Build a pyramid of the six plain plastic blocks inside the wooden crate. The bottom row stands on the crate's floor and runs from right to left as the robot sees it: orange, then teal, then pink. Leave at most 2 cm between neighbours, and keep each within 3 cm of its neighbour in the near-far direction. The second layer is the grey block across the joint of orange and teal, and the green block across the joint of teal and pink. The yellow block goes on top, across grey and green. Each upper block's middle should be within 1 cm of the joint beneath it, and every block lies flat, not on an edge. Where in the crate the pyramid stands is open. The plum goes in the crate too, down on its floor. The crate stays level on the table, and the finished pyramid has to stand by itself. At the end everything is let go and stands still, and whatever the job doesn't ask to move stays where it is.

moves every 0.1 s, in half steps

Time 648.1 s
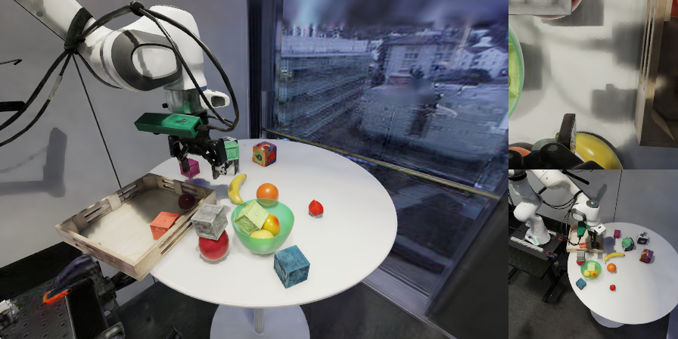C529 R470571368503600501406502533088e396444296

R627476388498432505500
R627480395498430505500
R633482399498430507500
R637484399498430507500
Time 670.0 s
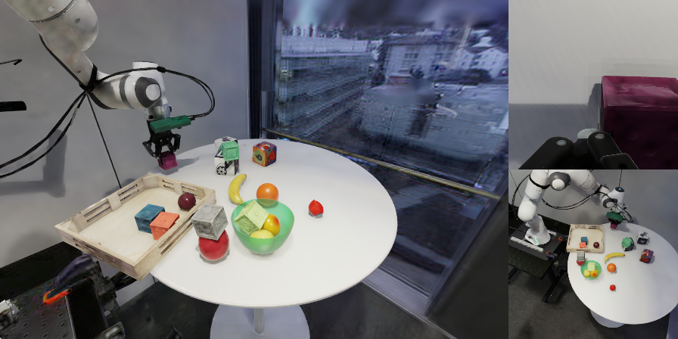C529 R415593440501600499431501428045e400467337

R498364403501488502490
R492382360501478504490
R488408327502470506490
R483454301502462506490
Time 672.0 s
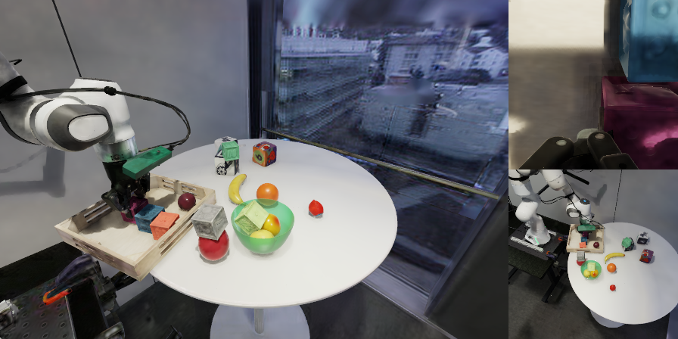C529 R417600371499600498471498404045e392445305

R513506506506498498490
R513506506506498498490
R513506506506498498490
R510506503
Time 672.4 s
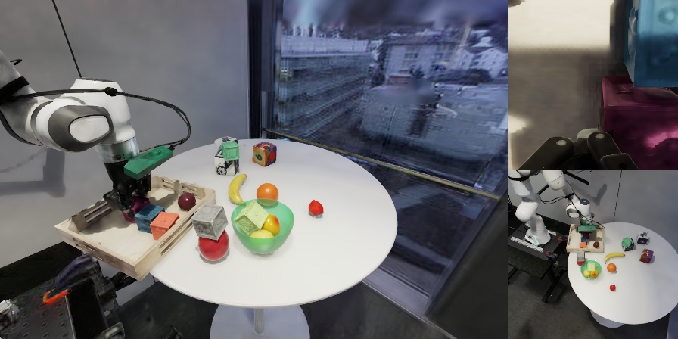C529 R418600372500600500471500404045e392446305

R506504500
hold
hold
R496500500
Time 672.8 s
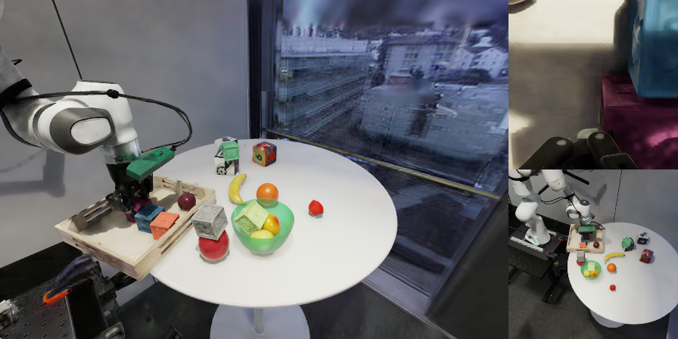C529 R419601372500600500471500404045e393446306

R495498498
R497498497
hold
hold
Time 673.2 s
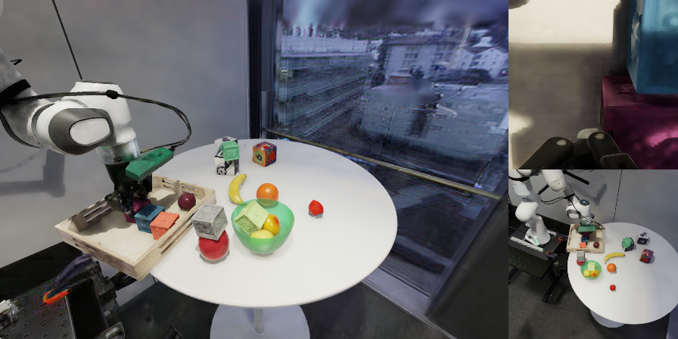C529 R418601371500600500472500404045e393446306

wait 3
R500500500
R500502500
R500502500500500500540
R500502500500500500540
R500502500500500500540
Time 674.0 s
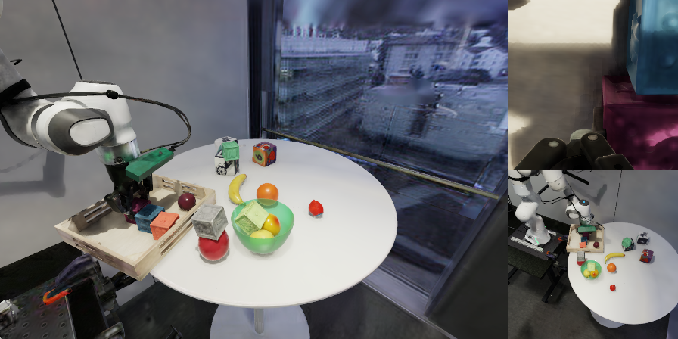C529 R418601371500600501472501404056e393446306

R500502500500500500536
R500484500500500500527
R500466500500500500518
R511428494500500500510
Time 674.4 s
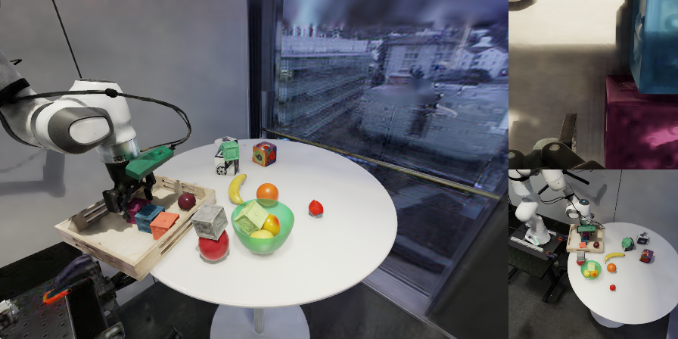C529 R419599372501600501472501404087e392445304

R520396484
R556376462496500500500
R586370444495500498500
R616388428496502495500
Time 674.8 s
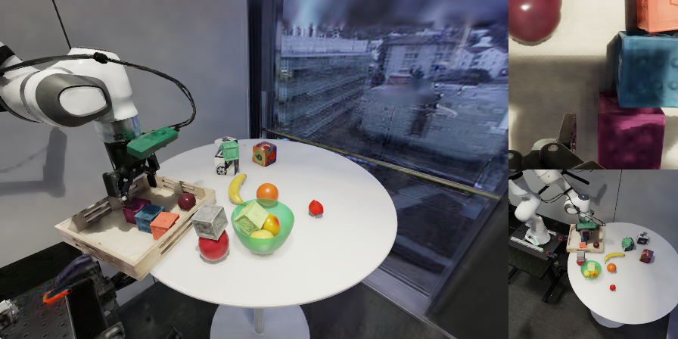C529 R428584367503600500471501404087e385442291

R636412419493500494500
R645438413493498492500
R647454415491498493500
R647464419491498493500
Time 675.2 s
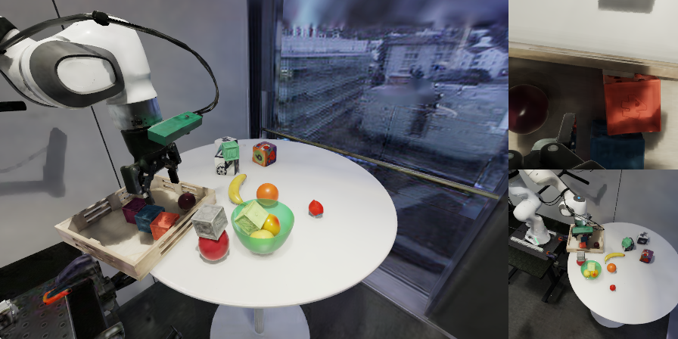C529 R451575354510600498471501404087e382441283

R645466424490498495500
R624472438490498497500
R606478452492498501500
R578488469494498502500
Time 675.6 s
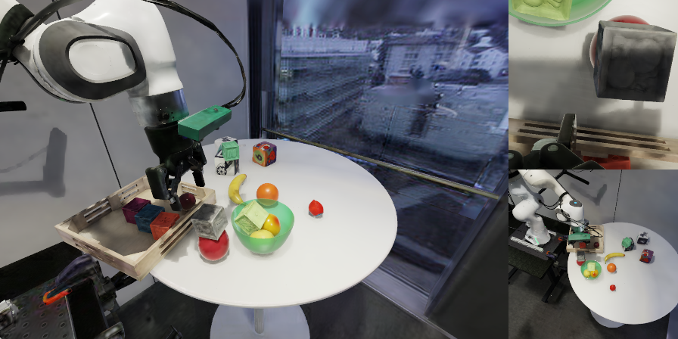C529 R469570344514599496471501404087e384441282

R560492477495498504500
R539498490495498504500
R522500496495498504500
R513502501493498505500
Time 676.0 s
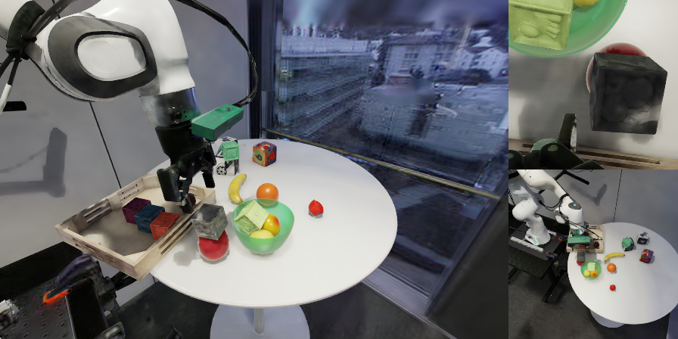C529 R474569341515599496471501404087e386442283

R510502503496498506500
R510500503496498506500
R507500502496498506500
R508502504
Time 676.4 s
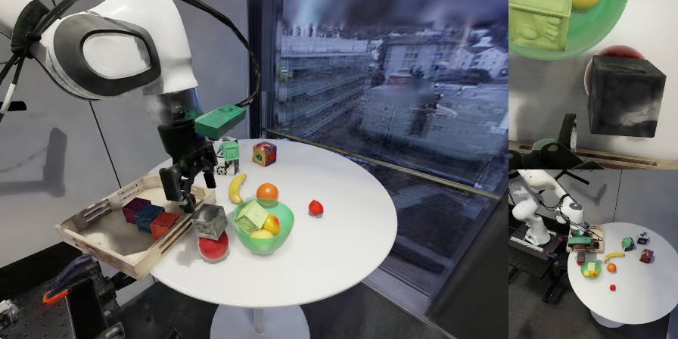C529 R475569341514599495472499404087e387442283

R504502505
R500502506
R496502506
R495500504
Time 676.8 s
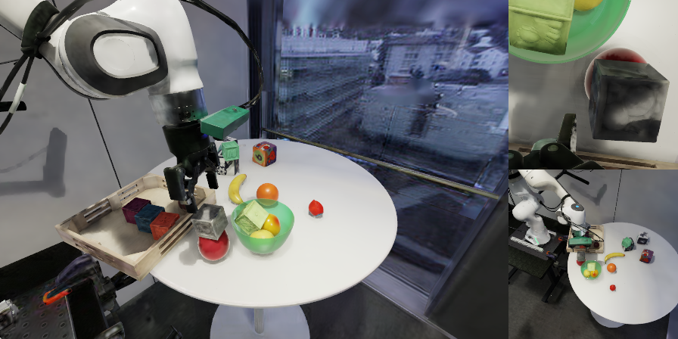C529 R476569341512599493472497404087e389442285

R494498502
R496498501
R496498500
R496498500
R496498500
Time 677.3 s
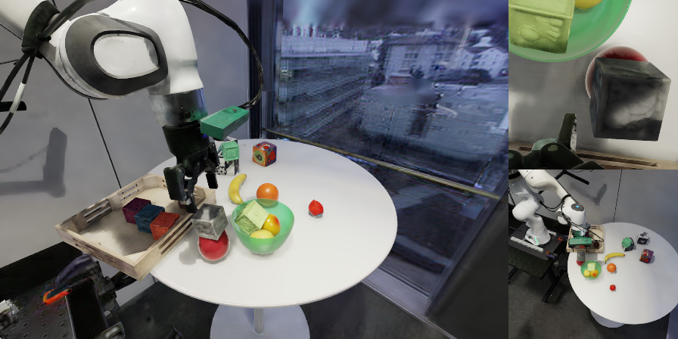C529 R475569342512599494472497404087e389442285

hold
hold
hold
hold
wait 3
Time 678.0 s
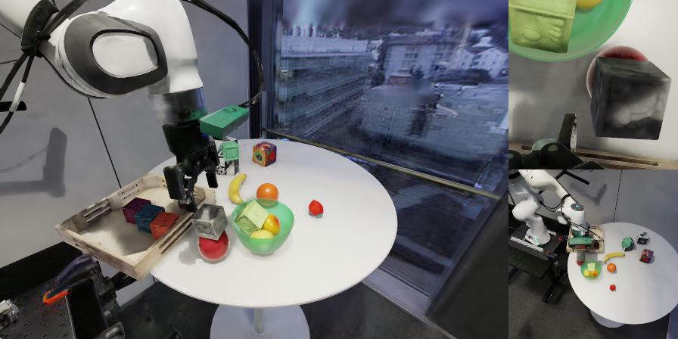C529 R475569342512599494472498404087e389442284

hold
hold
hold
hold
hold
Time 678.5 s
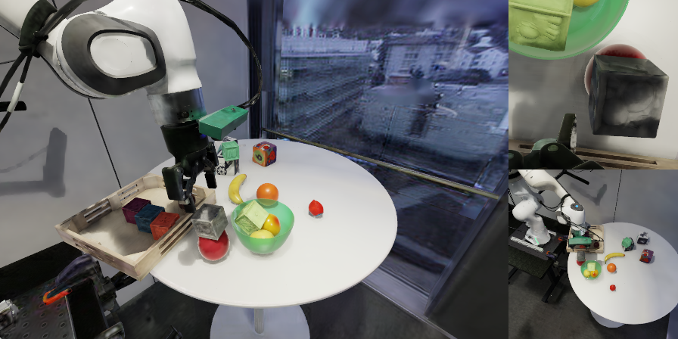C529 R475569341512599494472498404087e388442284

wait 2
R503516501507506495500
R503534503514510491500
R510558503517514487500
R513576500518516487500
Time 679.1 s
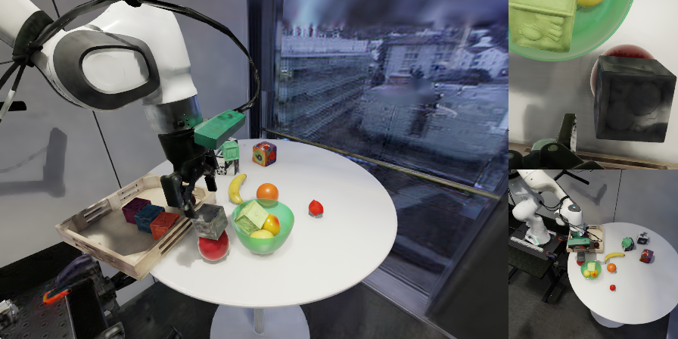C529 R475573342515599499469504405087e389442284

R515578501512514491500
R519574499506510493500
R522560502503506497500
R523548504501504497500
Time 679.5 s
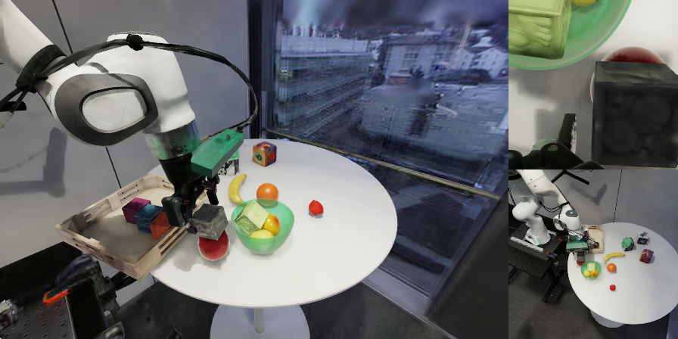C529 R475582341517599503466508406087e394442288

R521534505501504497460
R521522505500504496460
R521514505500504496460
R518510504500504496460
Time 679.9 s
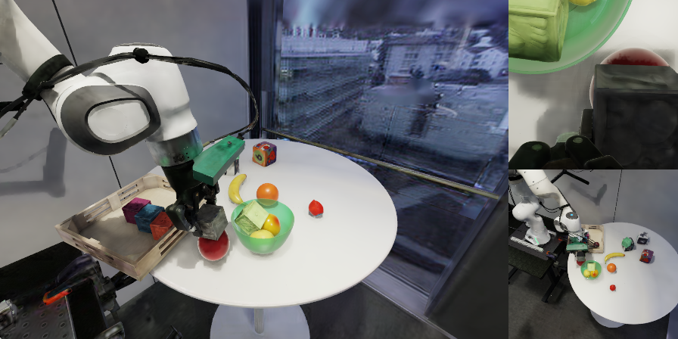C529 R475585341517599503466509406061e396443290

R518508504500502496460
R518508504500502496460
R515498501499502498460
R511490500497502499460
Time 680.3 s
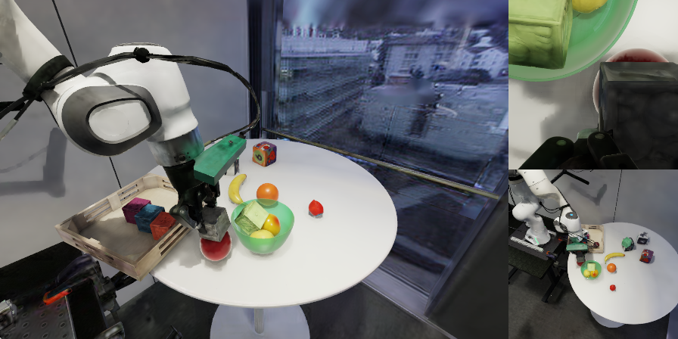C529 R477584342519598503465510407045e396443290

R509490501498500501460
R505492502498500501460
R503494501
R501494502
R501494502
R501494502
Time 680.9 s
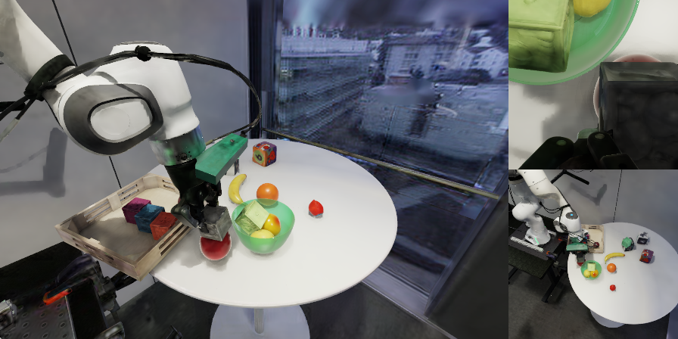C529 R477584342519598503464510407045e397443290

R500494500
R500496500
hold
hold
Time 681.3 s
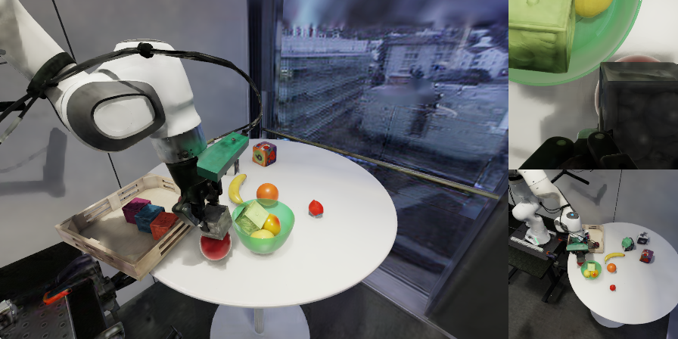C529 R478583342518598503464509407045e397443290

hold
hold
R494484500
R488470502
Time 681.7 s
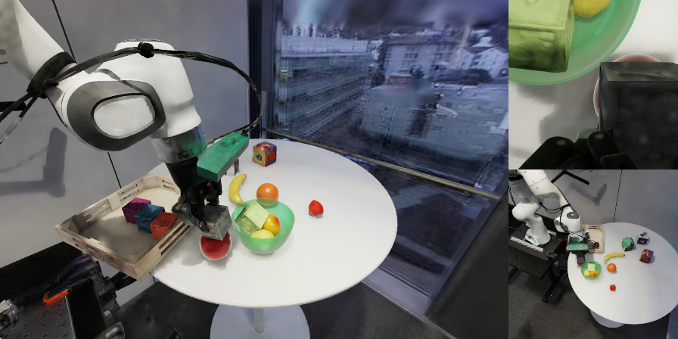C529 R477583342518598502465509407045e396443290

R464450512
R442436522500498500490
R396446541500496506490
R355464557499492513490
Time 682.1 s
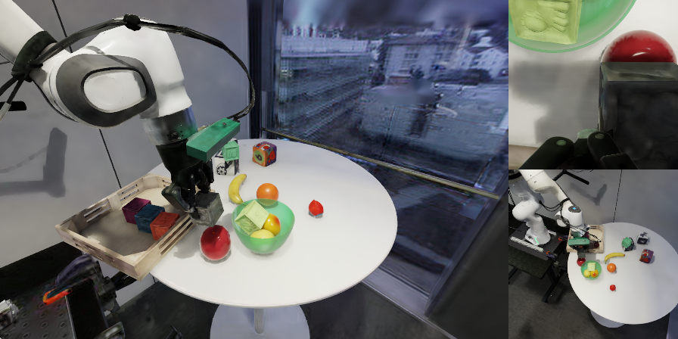C529 R470576346516599500466506406045e390442286

R328492565499492520490
R318514568500490523490
R340528558501492521490
R364536547501494519490
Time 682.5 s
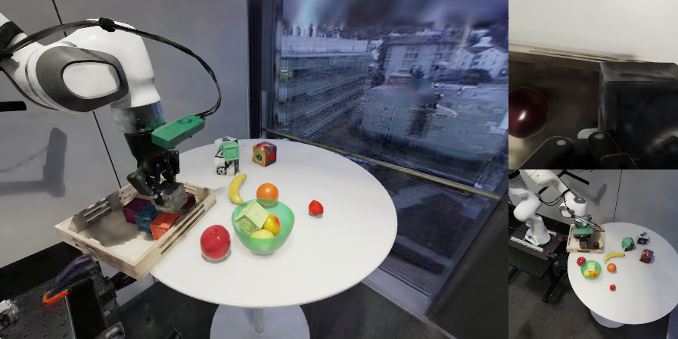C529 R446577357507600499471501404045e384442284

R404544530502498512490
R434550518502500510490
R463552510502502506490
R480552510506504504490
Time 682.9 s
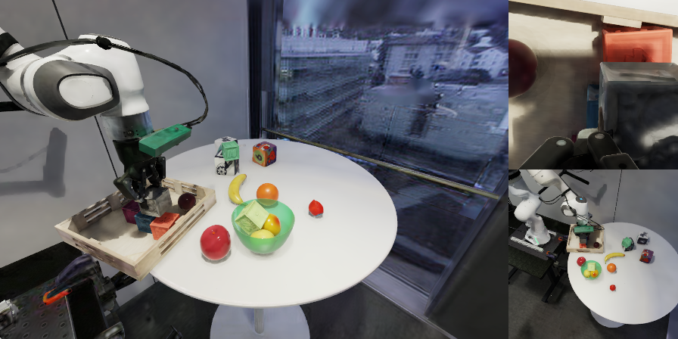C529 R437583359503600497473498404045e385442287

R488546509507504502490
R491538510507504502490
R490526508507504502490
R490516508507502502490
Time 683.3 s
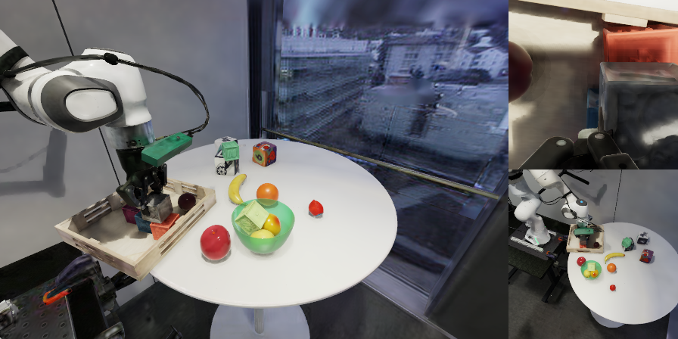C529 R437587359503600497473498404045e388442291

R492510507507502502490
R492508507506502500490
R492506507506502500490
R492506507506502500490
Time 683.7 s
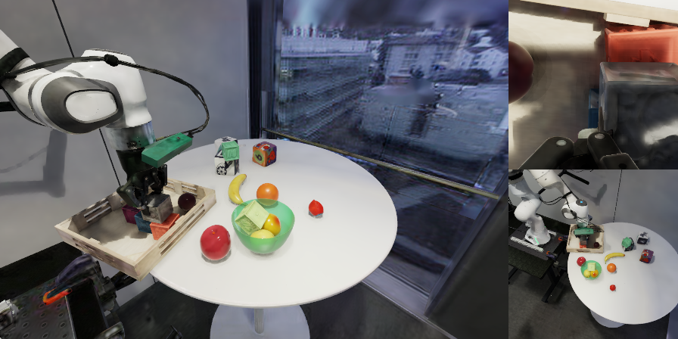C529 R437588359503600498472499404045e388442291

R491506505
R493506503
R496504501
hold
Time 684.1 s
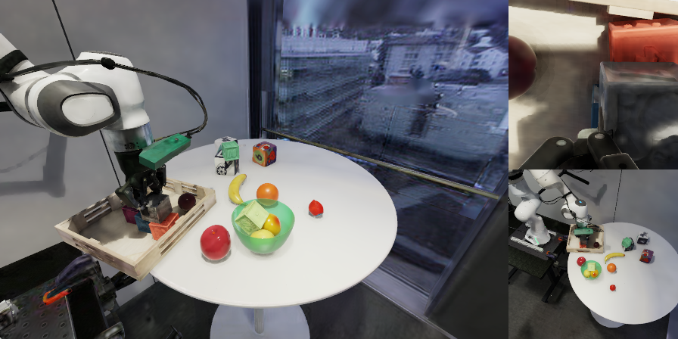C529 R436588360503600500471500404045e388442291

hold
hold
hold
R500506500
R502510499
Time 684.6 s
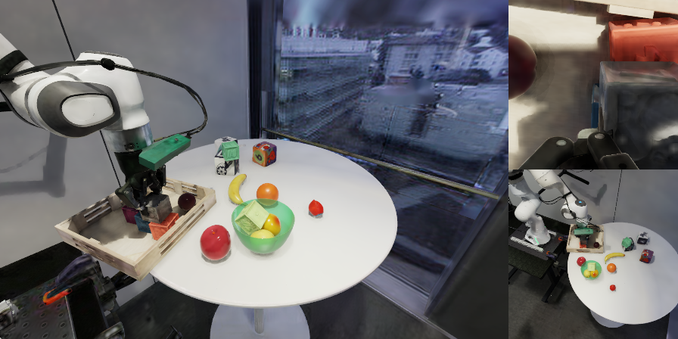C529 R436588360503600500471501404045e388442291

R502510499500500500540
R502508499500500500540
R500506500498500501540
R499504498498500501536
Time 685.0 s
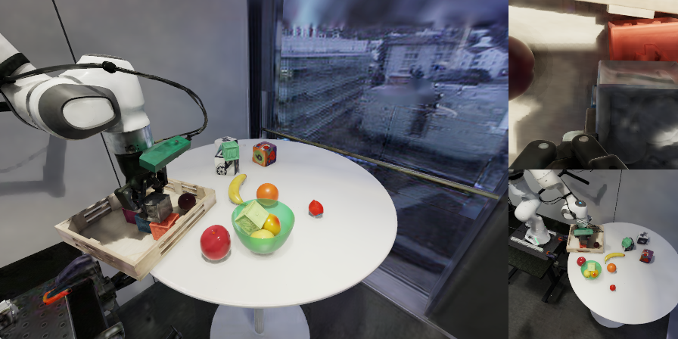C529 R436589360502600500471500404065e389442292

R502482499500500500527
R503462501500500500518
R503418503500500500510
R501378502
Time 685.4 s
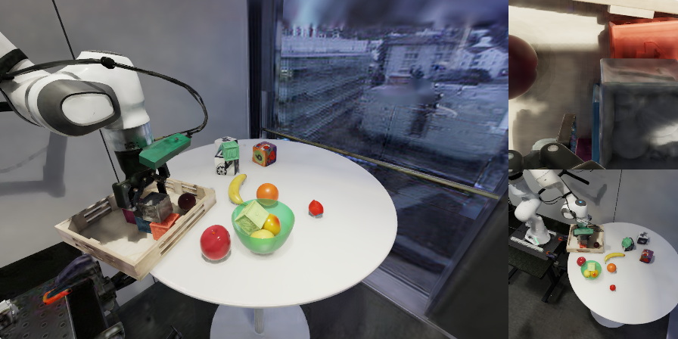C529 R436586361502600500471500404087e387442290

R514344527501508502500
R526326548503518501500
R549356586503534501500
R568394613501546502500
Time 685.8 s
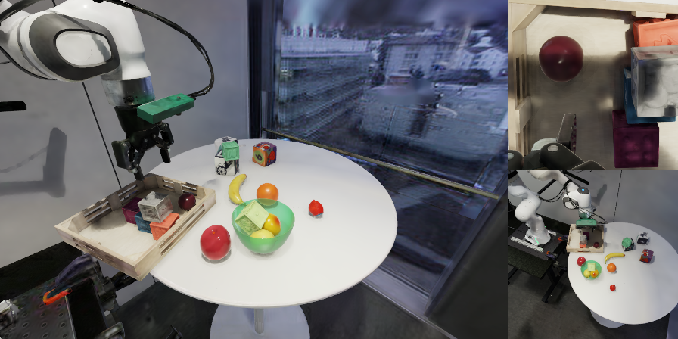C529 R441564369503600503462504408087e382442282

R580450634498554505500
R590494650495558508500
R596522658495562508500
R602534663495564510500
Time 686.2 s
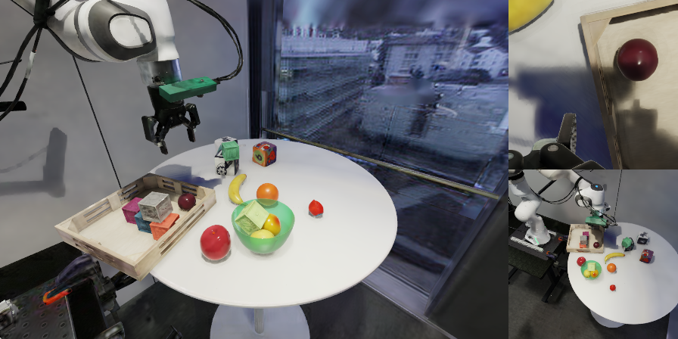C529 R452560390503600506438506422087e391444296

R604534664495564510500
R606528663495564508500
R606524663495560508500
R604520662495556508500
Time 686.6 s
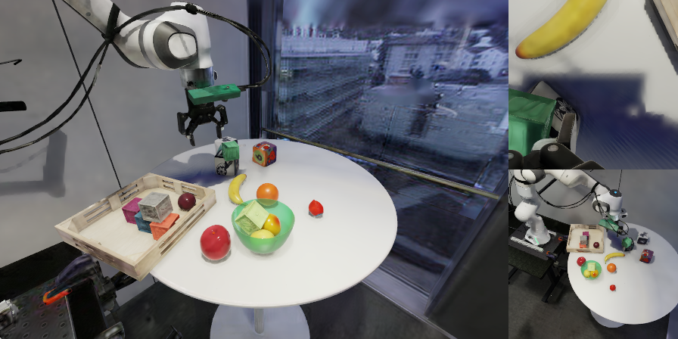C529 R465564413501600506417504445087e405453315

R592518643494544507500
R581516625495534504500
R563510594494522502500
R551504568494516502500
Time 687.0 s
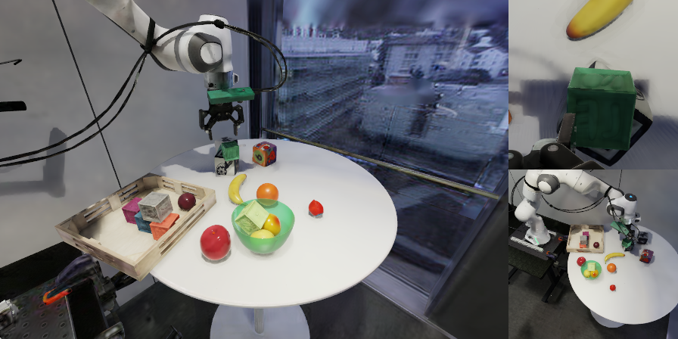C529 R475568430500600507409502458087e414464328

R536498538494510500500
R526492518494508500500
R518490504494506500500
R514488497493504498500
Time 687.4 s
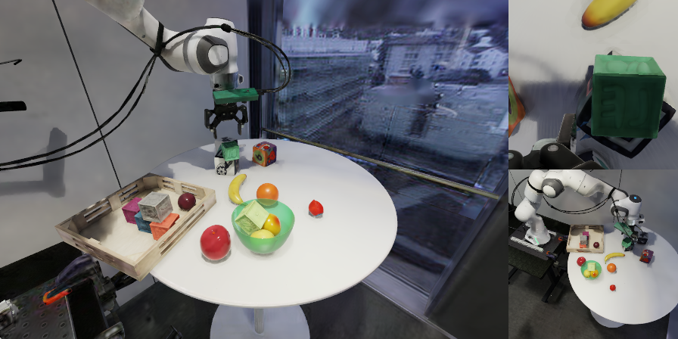C529 R477568435499600507408502460087e417469332

R511488496493504498500
R511490494493504498500
R511492494493504498500
R511496494
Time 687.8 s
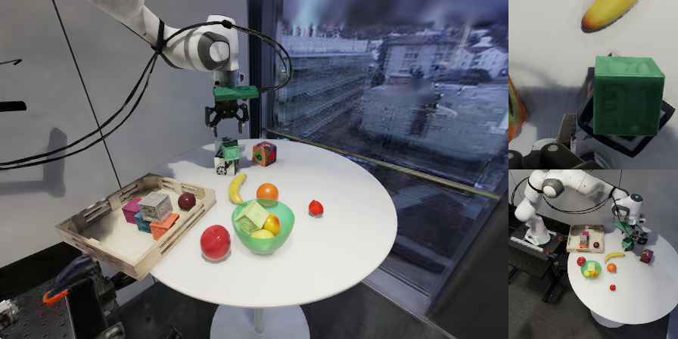C529 R478567434499600505408501462087e417469332

R507500497
R504502499
hold
hold
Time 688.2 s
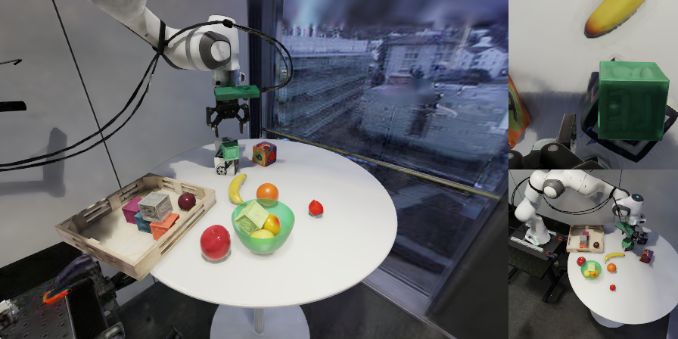C529 R479567434500600503407501462087e417470333

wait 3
R499518503497500499500
R498536507493500498500
R497560510493500498500
R500578513493500498500
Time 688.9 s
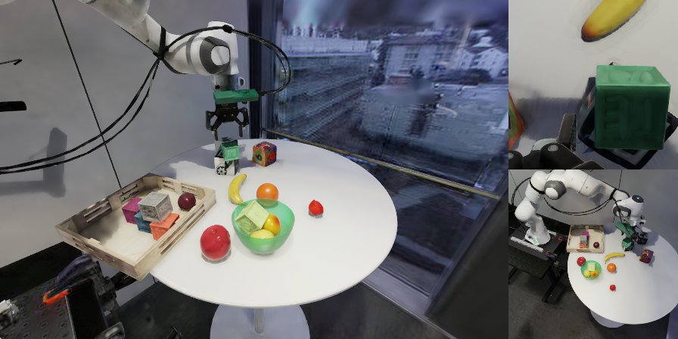C529 R478572434500600500408500462087e418472335

R504576509
R508566510
R511548511
R511534511
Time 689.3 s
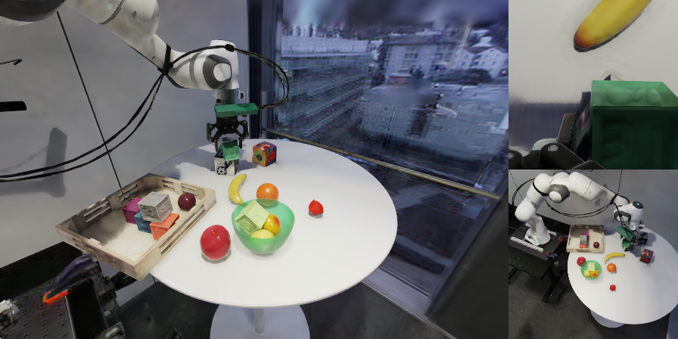C529 R478582434500600497408499462087e419477338

R511520511503500497460
R509510512503500497460
R508504510506500498460
R506502511506500498460
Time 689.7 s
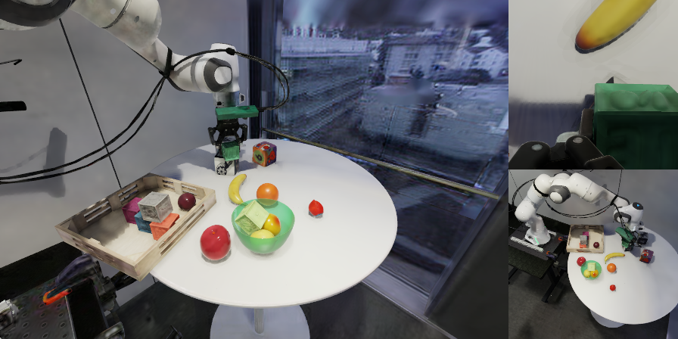C529 R478583434500600497408499462061e420478339

R505502509504500499460
R505502509504500499460
R505494507504500499460
R504484505504500499460
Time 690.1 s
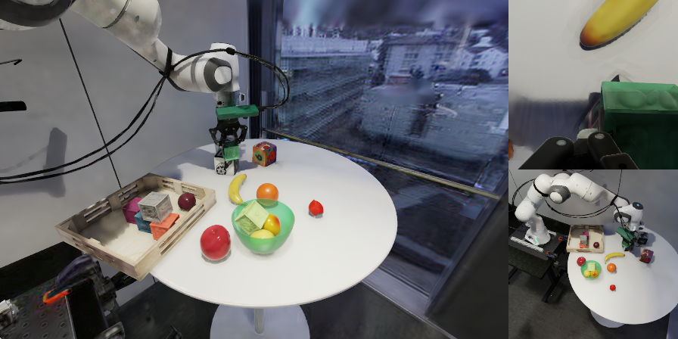C529 R479583435501600498408500462045e420478339

R501486502502500499460
R500486500502500499460
R499490498
R499490496
R499492496
R499492496
R497492497
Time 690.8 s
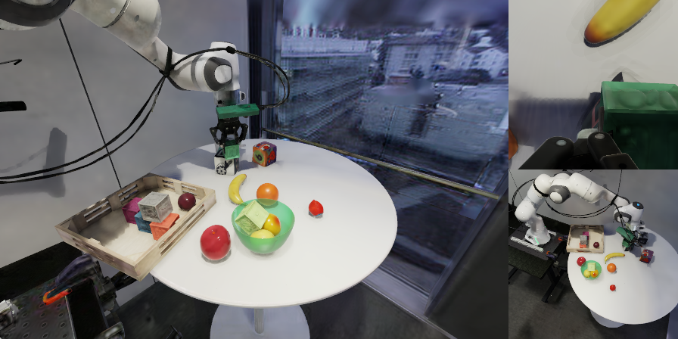C529 R479582436501600499408501462045e420478339

R497492497
R496494495
R496496495
R495500493
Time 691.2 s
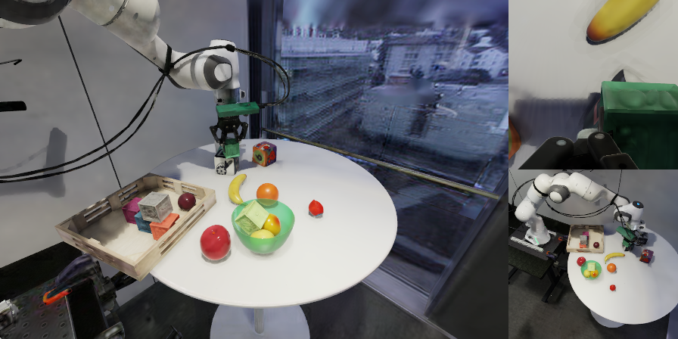C529 R479581436502600499408501462045e419478338

R495502493
R495502493
R496502495
hold
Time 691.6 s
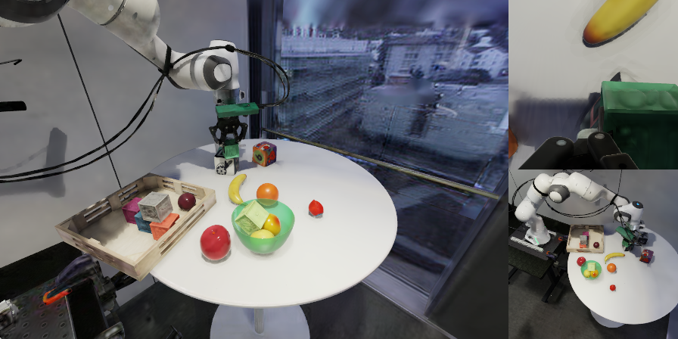C529 R479581435501600499408501462045e419477338

hold
hold
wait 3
R497486499
R496472495
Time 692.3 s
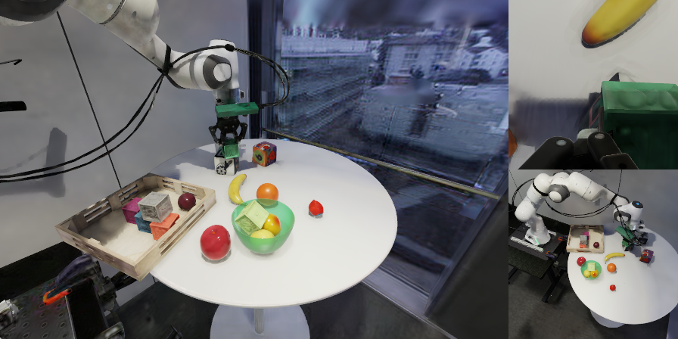C529 R479581435502600499408501462045e419476337

R478450476500498500490
R462434456499496503490
R427432419499482503490
R396436389499468503490
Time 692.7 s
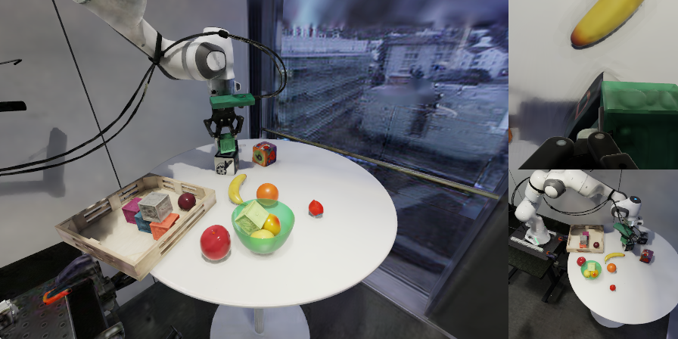C529 R474573430502600499409501459045e415468332

R377452365499454503490
R367464351499446503490
R367474345501440502490
R371478344503436501490
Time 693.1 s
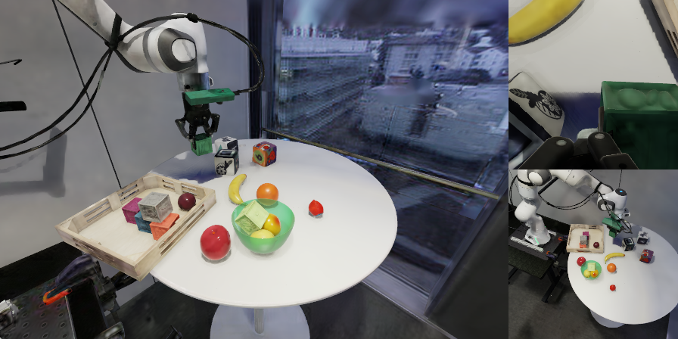C529 R456568412501600498423499436045e404453317

R374478347503434501490
R374476353505434502490
R375478355505436502490
R377482356507438502490
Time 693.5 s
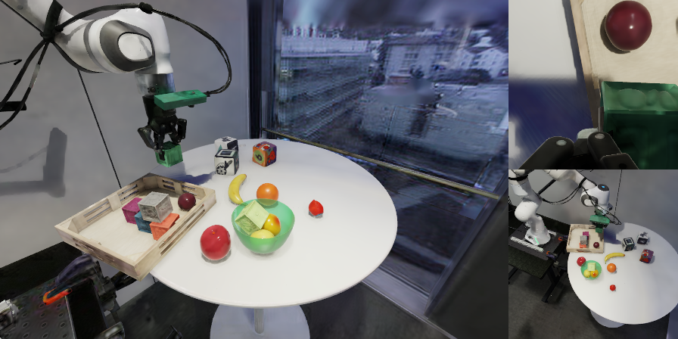C529 R437567390500600497448497415045e391444299

R392512361507444502490
R406540369509450501490
R441568400506466500490
R470584432506478500490
